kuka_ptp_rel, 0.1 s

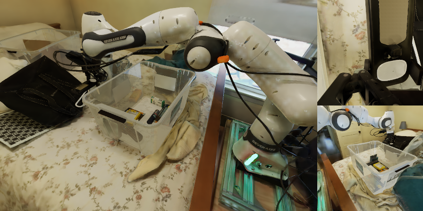R joints 4 62 -2 -48 1 121 94, 850 47 229, 22 1 -97, 97 -1 22, 61. Camera 233 568 670, 31 -73 -62, -90 -44 7

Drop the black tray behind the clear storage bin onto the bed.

PTP_REL {A1 -0.04, A2 0.03, A3 0.06, A4 -0.33, A5 0.00, A6 0.41, A7 -0.26}
GRIP(27.5)
